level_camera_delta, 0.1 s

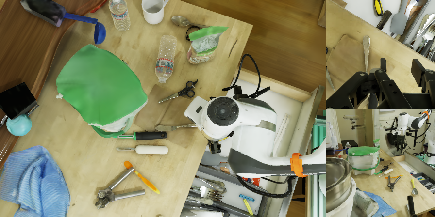R 133 1156 221, 3 100 4, 11 4 -99, 42. Camera 1310, -1 97 25, 100 1 0

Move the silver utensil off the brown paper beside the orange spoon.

R462528527496499502493
